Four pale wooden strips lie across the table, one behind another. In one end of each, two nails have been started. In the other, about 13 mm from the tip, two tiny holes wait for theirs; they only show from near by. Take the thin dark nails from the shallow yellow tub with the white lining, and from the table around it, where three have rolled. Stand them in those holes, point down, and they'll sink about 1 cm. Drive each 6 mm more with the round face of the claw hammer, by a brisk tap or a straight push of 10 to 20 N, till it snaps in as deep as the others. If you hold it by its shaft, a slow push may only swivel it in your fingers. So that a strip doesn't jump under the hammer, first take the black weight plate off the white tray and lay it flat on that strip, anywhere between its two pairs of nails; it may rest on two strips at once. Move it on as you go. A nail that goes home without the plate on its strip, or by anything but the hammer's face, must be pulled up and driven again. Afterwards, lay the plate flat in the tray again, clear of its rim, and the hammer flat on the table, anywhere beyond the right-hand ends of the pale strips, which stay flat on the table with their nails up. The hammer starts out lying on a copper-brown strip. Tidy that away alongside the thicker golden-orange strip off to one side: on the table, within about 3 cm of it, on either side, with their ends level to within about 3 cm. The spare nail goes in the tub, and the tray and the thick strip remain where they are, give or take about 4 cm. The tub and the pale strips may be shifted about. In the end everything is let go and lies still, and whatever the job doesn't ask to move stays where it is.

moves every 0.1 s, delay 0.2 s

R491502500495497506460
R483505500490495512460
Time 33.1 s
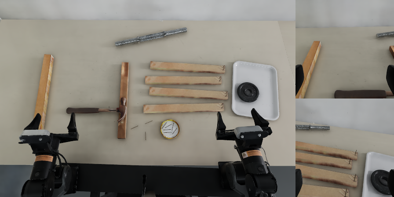C570 R575667300495527596599489508107 L424666295495527596600504504106

R476506500485493516460
R474505500483493517460
R473504500482494516460
R473505500481495515472
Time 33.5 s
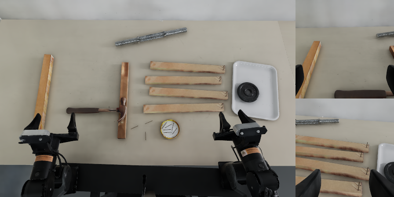C570 R569670300485539591599504515043 L424666295495527596600504504106

R473505500480496515488
R472506499480497514500
R472506499479499513500
R472506499478500512500
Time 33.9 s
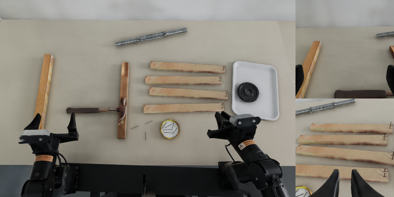C570 R560673299472555579595524517015 L424666295495527596600504504106

R472507500478502511500
R473507501478502509500
R473508501478503508500
R472508500478503508500
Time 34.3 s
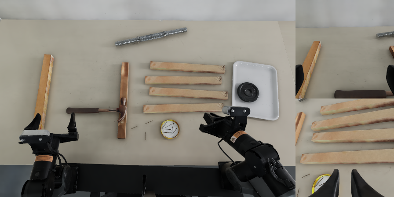C570 R551676298463569562591540509015 L424666295495527596600504504106

R470509499477505509500
R470510499477506508500
R469510499477506507500
R469510499477507507500
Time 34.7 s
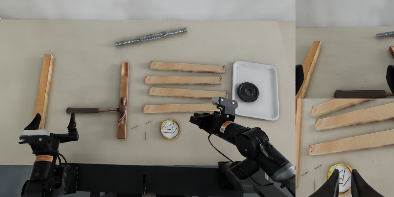C570 R542679298460580545587548493015 L424666295495527596600504504106

R468510499477508506500
R468511499477509506500
R468512498477510505500
R467512498477511505500
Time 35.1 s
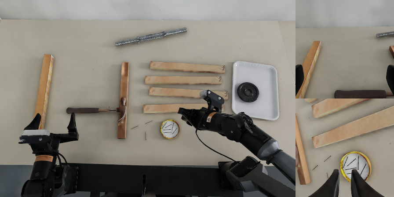C570 R532683298458587527583549472015 L424666295495527596600504504106

R467512498477511504500
R467513498477512503500
R467513498478512503500
R466514497478513503500
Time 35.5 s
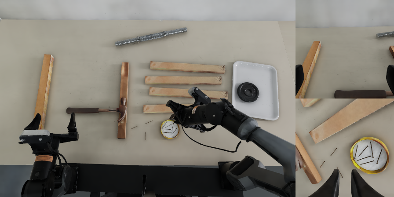C570 R522688298457590510576542450015 L424666295495527596600504504106

R466514497478513502500
R466514497478514502500
R466514496478514501500
R466515496478514501500
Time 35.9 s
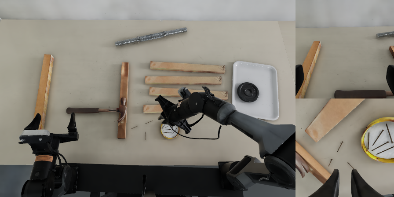C570 R511693298455589497566530431015 L424666295495527596600504504106

R467515497478513501500
R470513497480512501500
R476510496484510501500
R480509495488507500500
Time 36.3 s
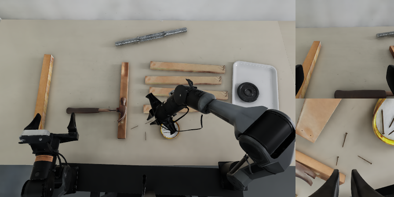C570 R501698298453587484553513416015 L424666295495527596600504504106

R484508495491505500500
R486508495493504500500
R489506495494503500500
R490505496495502500500
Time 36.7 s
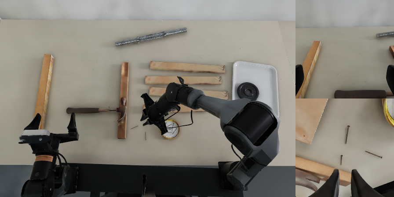C570 R496701298452585479547505412015 L424666295495527596600504504106

R490505497495502500500
R490505497495502500500
R491505497495502501500
R493503496496501501500
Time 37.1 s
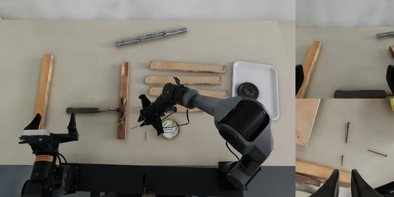C570 R493703297452585477544501410015 L424666295495527596600504504106

R495501496
R497500497
R497500497
R498500497
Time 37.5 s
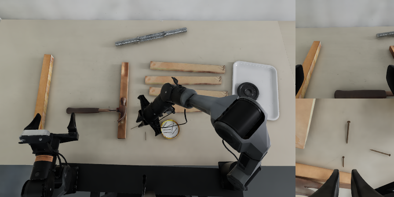C570 R492704297451584476543499410015 L424666295495527596600504504106

R498499498
R499499498
hold
hold
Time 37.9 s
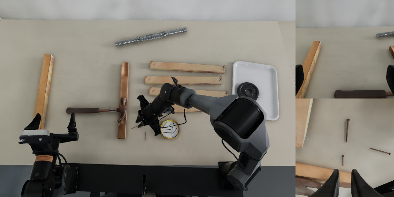C570 R491704297451583475543498410015 L424666295495527596600504504106

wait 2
R498503500
R496505499500501500500
R496506500
R495506501
R495507503
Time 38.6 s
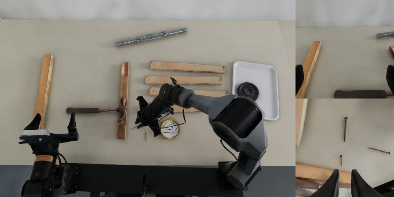C570 R491705295451583473543497410015 L424666295495527596600504504106

R495506504
R495507504502502500500
R495507504502502500500
R495506504502502500500
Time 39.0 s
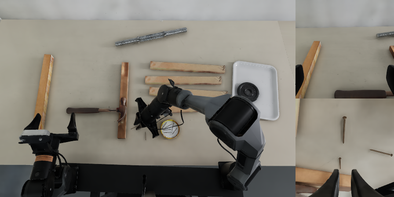C570 R489707295451583473543496410015 L424666295495527596600504504106

R496505504503502500500
R496505504
R496505504
R497505503
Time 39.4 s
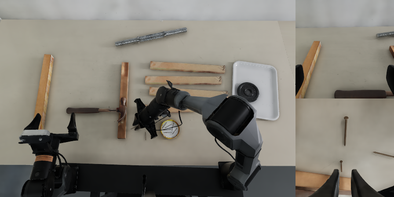C570 R488709295451583475542497409015 L424666295495527596600504504106

R498505503
R498504503
R498504503
R497504503
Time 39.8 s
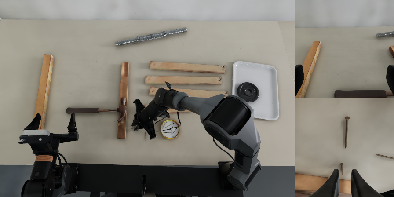C570 R487710294451583475542497409015 L424666295495527596600504504106

R497504503
R497504503
R498504504
R498505503
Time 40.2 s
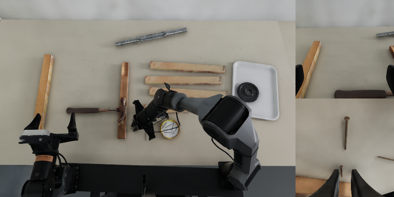C570 R486711294451583475542497409015 L424666295495527596600504504106

R500500500500500500500
R500500500
hold
hold
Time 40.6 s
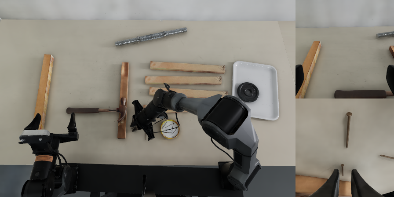C570 R486711294450583475541497409015 L424666295495527596600504504106

R501496500
R501492500
R501493500
R500494501
R499494501
R499495502
R500495501
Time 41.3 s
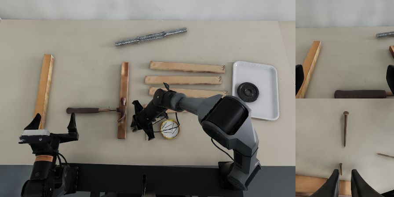C570 R486711294451583474542496409015 L424666295495527596600504504106

R500495501
R500496501
R500498501
hold
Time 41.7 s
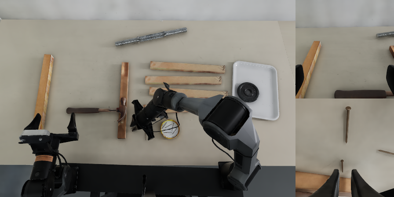C570 R486710294450583475542497409015 L424666295495527596600504504106

hold
hold
hold
R502499503
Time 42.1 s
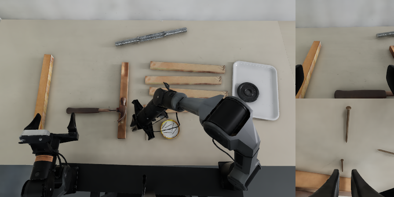C570 R486710294451583475542497409015 L424666295495527596600504504106

R504499506
R503500505
R503502505
R502503503
R502505502
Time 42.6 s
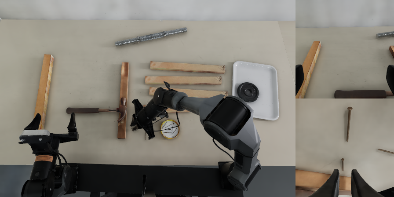C570 R486709294451583474542497409015 L424666295495527596600504504106

R502506502
R502508502
R502510502
R502510502
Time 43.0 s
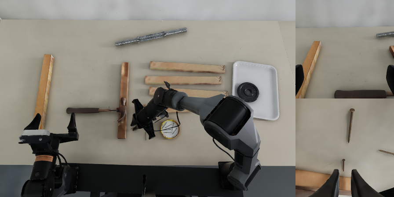C570 R486709294450583474543498410015 L424666295495527596600504504106

R502509503
R503508503
R503507503
R502507503
